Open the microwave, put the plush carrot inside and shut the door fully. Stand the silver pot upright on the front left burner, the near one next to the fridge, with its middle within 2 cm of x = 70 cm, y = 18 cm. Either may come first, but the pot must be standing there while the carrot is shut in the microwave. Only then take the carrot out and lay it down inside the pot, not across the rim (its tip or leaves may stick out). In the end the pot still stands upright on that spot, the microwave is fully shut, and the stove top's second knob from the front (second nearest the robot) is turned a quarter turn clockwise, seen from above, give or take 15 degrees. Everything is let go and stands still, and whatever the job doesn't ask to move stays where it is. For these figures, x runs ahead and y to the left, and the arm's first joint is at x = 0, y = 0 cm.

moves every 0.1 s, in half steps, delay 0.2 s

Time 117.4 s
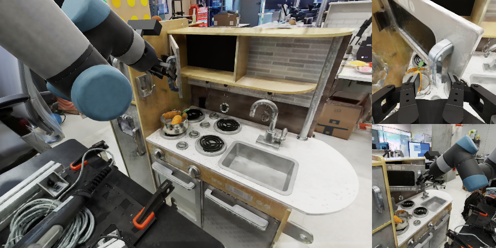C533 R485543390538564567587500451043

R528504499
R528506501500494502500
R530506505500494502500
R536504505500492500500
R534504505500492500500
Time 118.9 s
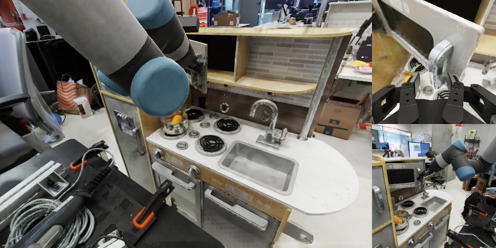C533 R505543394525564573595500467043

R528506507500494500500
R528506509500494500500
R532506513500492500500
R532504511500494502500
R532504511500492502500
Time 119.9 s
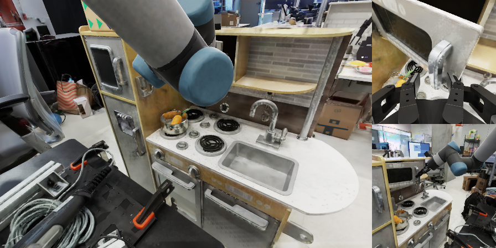C533 R517543400517564575598499478043

R530506515500492502500
R530506515500492500500
R530506515500492500500
R524504511
R522506513500494502500
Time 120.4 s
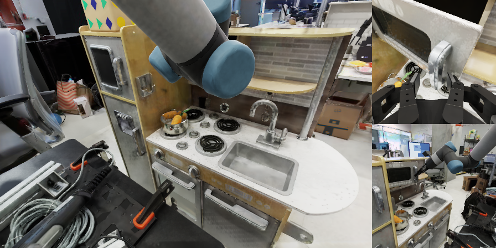C533 R523543404512564576599500485043

R524506515500494502500
R527506519500492500500
R527506519500492500500
R525506519500492500500
R525506519500492502500
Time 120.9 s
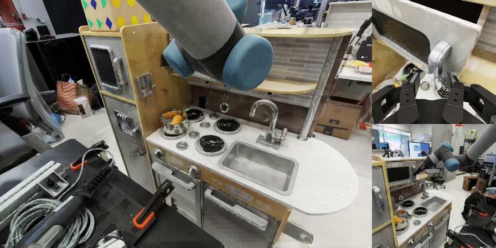C533 R528543408508564576600500490043

R520506515
R518506515500494502500
R518506515
R516506512500496500500
R510506508500496500500
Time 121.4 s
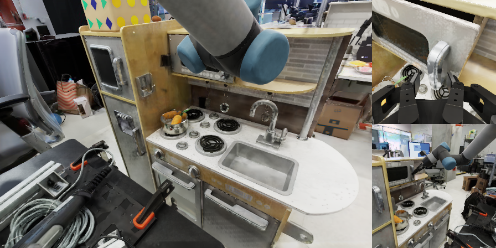C533 R533543412504564577600500496043

R506506506
R504506504
R504508502
R500500492
R501492482
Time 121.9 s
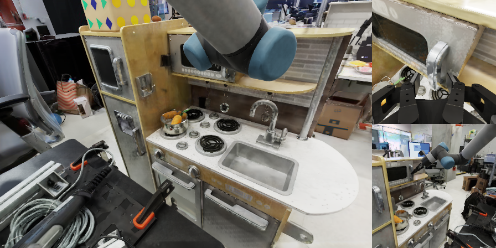C533 R535543414502564577600499498043

R501484474
R501482472
R501482472
R501480472
R501488480
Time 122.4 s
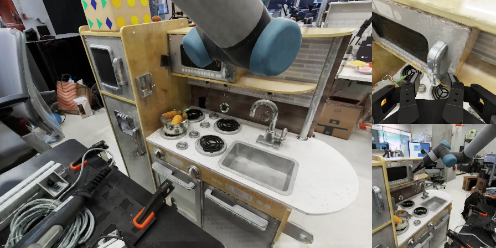C533 R535540410502564577600499498043

R500496488
R500502496
R502502496
R502502496
hold
hold
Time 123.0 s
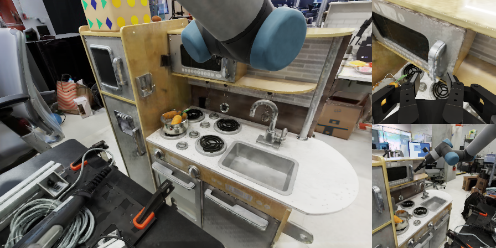C533 R535538407502564577600500498043

hold
R500494490500500500540
R499486480500500500540
R499478474500500500540
R499482480500500500528
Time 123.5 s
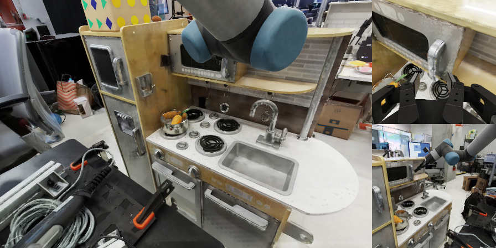C533 R535537406502564577600500498050

R501484482500500500516
R501484480
R501478476
R499478474
R499478474
